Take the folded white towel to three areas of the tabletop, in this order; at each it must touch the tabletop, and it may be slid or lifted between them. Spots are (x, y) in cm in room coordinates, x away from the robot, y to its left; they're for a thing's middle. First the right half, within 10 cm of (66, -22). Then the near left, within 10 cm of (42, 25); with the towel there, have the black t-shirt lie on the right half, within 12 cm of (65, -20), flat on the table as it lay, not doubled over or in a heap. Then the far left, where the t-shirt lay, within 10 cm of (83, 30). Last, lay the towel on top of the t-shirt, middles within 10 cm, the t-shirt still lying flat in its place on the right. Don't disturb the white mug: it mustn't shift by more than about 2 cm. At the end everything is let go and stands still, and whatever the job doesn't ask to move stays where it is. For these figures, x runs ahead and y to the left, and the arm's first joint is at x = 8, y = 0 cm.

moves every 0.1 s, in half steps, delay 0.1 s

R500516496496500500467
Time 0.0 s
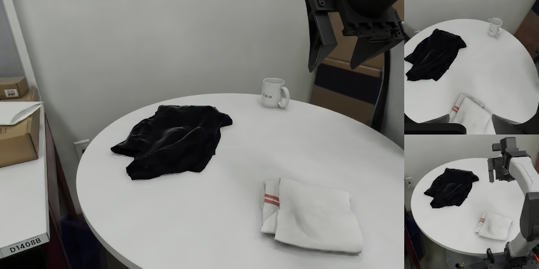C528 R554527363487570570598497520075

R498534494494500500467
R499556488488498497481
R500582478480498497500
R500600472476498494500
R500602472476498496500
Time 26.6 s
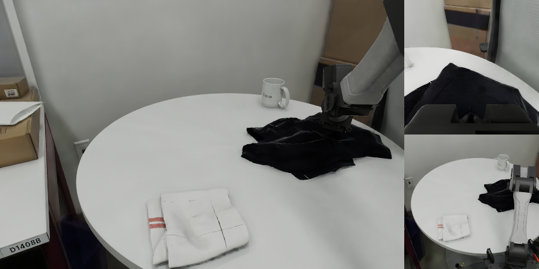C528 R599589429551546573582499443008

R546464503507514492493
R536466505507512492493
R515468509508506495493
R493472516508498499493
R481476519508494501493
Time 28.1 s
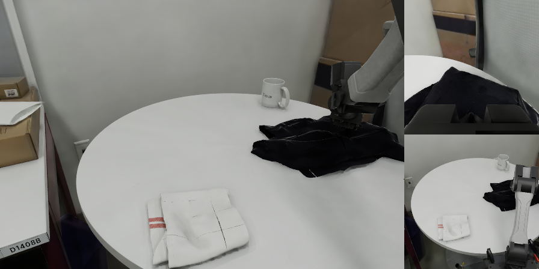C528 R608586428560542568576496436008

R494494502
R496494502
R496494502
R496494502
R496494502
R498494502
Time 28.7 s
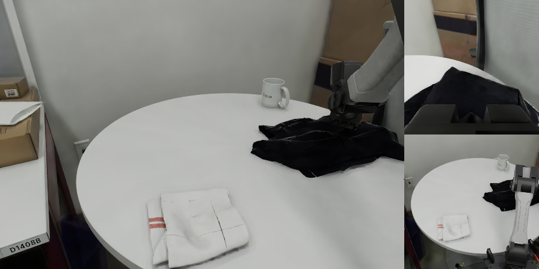C528 R607586429559542569577497436008

R500494500
R500494500
R500494500
R502494500
R502496500
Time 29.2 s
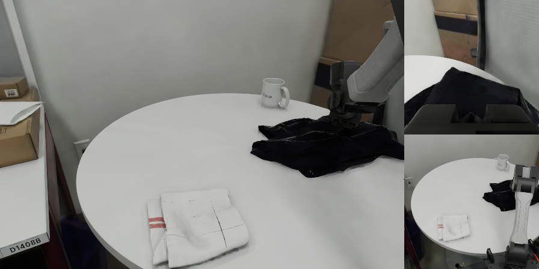C528 R607586429559542569577497436008

hold
hold
hold
R502500498500500500533
R502500498500500500533
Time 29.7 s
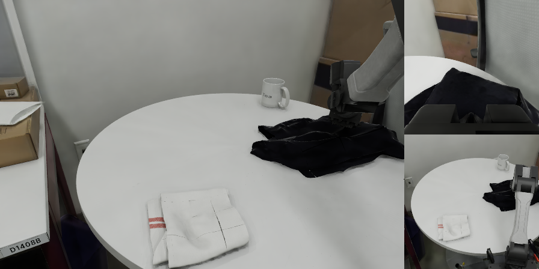C528 R607585429558542570577497437013

R502500498500500500528
R504502496498502500506
R504502496
R504502496
R504500498
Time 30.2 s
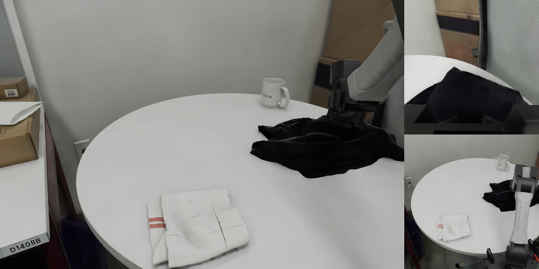C528 R606585429557542570578498438041

R504500498
R504482498
R504466498
R504434500
R504410504
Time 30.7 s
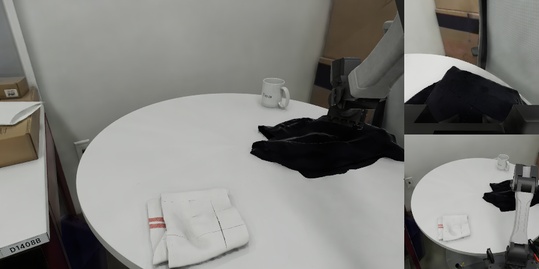C528 R606583428557545569578496438041

R484412493504496498500
R467426483502488498500
R428468450492476499500
R394518418478464500500
R373552400470456500500
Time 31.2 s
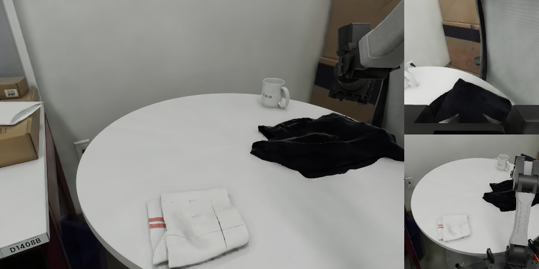C528 R598565422552543574582498443041

R365556398468452498500
R367546398470450498500
R371536400474452498500
R373534398474452498500
R374538394472452498500
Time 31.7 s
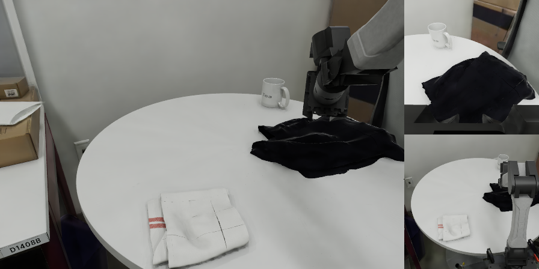C528 R570570403528555579596492472041

R374542392472452498500
R374542392472452498500
R376542390472452498500
R378540391474452498500
R380540391474452498500
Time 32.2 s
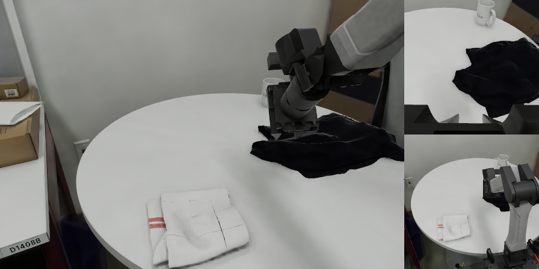C528 R542573382503567574599491504041

R380540389474454498500
R382542389474456498500
R382542387474456498500
R384540389472458500500
R384536391474458500500
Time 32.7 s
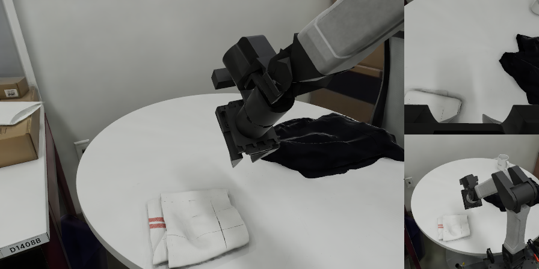C528 R516577360482578560592492538041

R396540414478466502500
R405548433482472503500
R445586458484484499500
R476616474486490495500
R499614482486496493500
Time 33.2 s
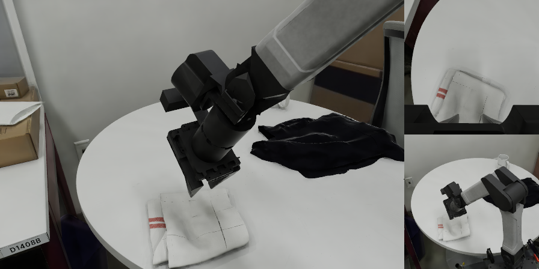C528 R497582350467579551584499555041

R520610475487498489500
R526586474487500487500
R524566476487500489500
R522552478489500489500
R522548478489498491500
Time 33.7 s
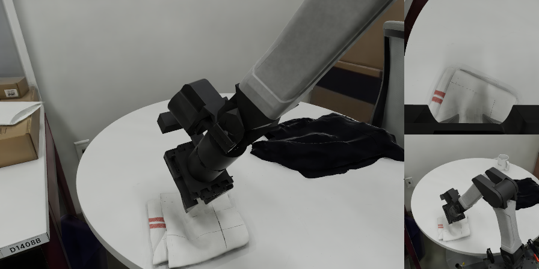C528 R497590350468580550584499554041

R522548480491498489500
R522548478491498489500
R519542481491498491500
R513528487494498494500
R507514492
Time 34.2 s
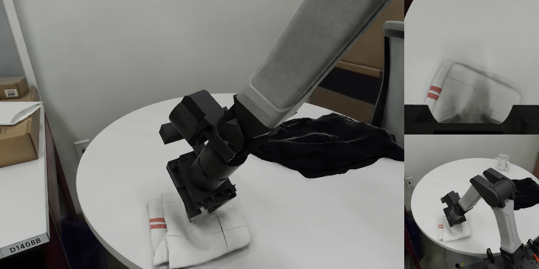C528 R499594348471583548584498555041

R507512492
R507512492
R506512494
R506512494
R506510494
R506510494
R507510492
R506510494
R506510494
R506510494
R506510494
R506510494
R504510494
R504510494496500498460
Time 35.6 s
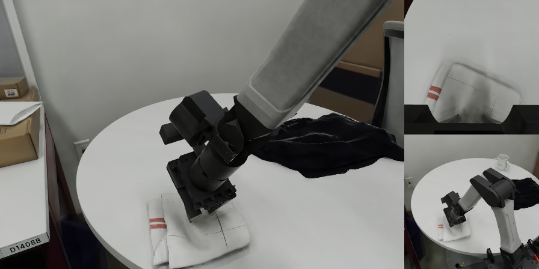C528 R499594348470583548584498555041

R506510494496500498460
R506508494498500498475
R506504496500500498488
R506502498500500498488
R506502498500500498488
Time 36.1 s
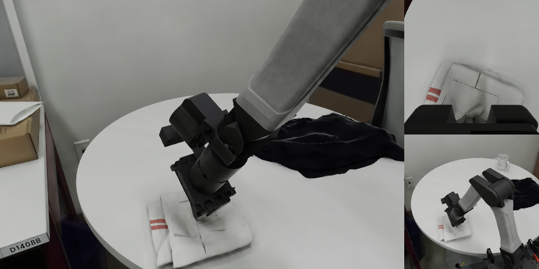C528 R499595347470583547583499555013

R506502498
R506502498
R504502498
R504502496
R504502496
R504502498
R504502498
R504502498
R504502498
R504502496
R504502496
R504502496
R504502498
R499496514502500500490
R494490530504500502490
R479480567512500507490
R466470608517500511490
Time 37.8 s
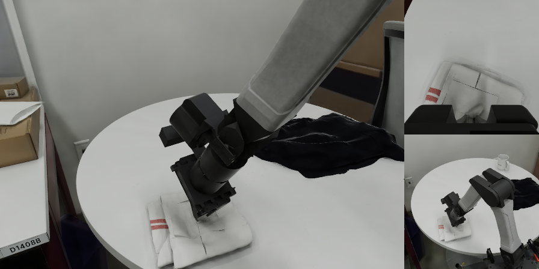C528 R499595348469583546583499556013

R451470649527502516490
R445470674533504518490
R444470680535504519490
R447472679535502519490
R449472677535502519490
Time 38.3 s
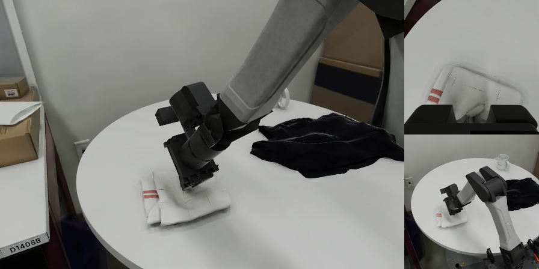C528 R489595376461572558583500555012

R451474675533502518490
R453474671533502518490
R457476671533504517492
R457478669533504517493
R457478667533502518493
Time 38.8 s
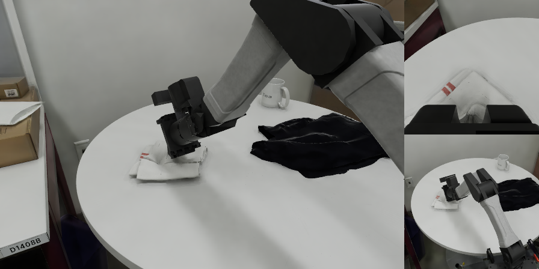C528 R478595407454554570584500555008

R462480658531502518493
R467482648527502516493
R477482615521502512493
R487484587517502509493
R498484552512502507493
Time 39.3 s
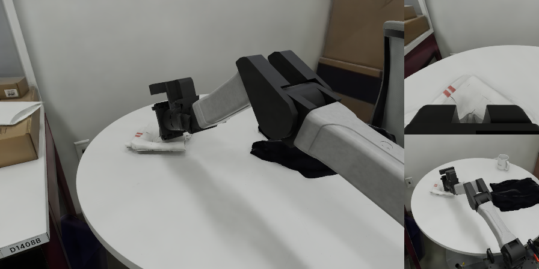C528 R469594433450538578584499554008

R506484533508502505493
R510486521506504502493
R510486521506504502493
R510486521504504502493
R510486521504504502493
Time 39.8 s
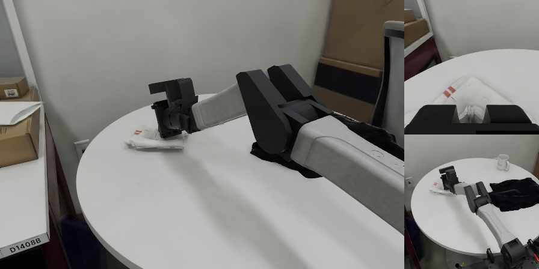C528 R468594434449537578584499555008

R511486517504504502493
R509488515
R507488513
R507488511
R506490506
